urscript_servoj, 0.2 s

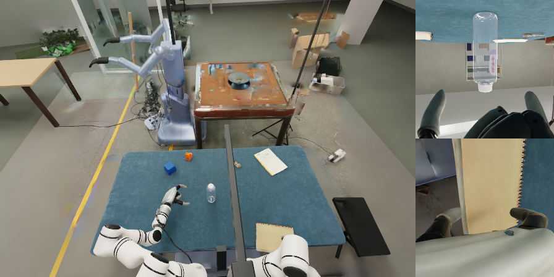R joints -26 -112 -14 -65 -96 115 -37, 131 -337 64, 50 -5 -86, 84 -21 50, 70, tips 3 86 135, -3 147 139, -16 84 83, -30 82 72, -46 85 63. L joints -32 -81 -13 -100 54 59 -5, 425 159 136, 20 -95 -24, 98 21 0, 92, tips 25 69 142, 32 150 143, 36 81 84, 45 81 68, 59 83 57. Camera -127 42 1236, 67 -3 -74, -7 -100 -3
servoj([-0.4498, -1.9493, -0.2473, -1.1390, -1.6710, 2.0129, -0.6509]) # right
rq_move(76) # right
set_thumb([0.003, 0.086, 0.135]) # right
set_index([-0.003, 0.147, 0.139]) # right
set_middle([-0.016, 0.084, 0.083]) # right
set_ring([-0.030, 0.082, 0.072]) # right
set_little([-0.046, 0.085, 0.063]) # right
servoj([-0.5645, -1.4171, -0.2305, -1.7460, 0.9452, 1.0251, -0.0895]) # left
rq_move(15) # left
set_thumb([0.025, 0.069, 0.142]) # left
set_index([0.032, 0.150, 0.143]) # left
set_middle([0.036, 0.081, 0.084]) # left
set_ring([0.045, 0.081, 0.068]) # left
set_little([0.059, 0.083, 0.057]) # left

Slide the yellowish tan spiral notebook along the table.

servoj([-0.4501, -1.9500, -0.2408, -1.1288, -1.6732, 2.0100, -0.6477]) # right
rq_move(58) # right
set_index([-0.003, 0.146, 0.139]) # right
rq_move(0) # left
set_thumb([0.025, 0.070, 0.142]) # left
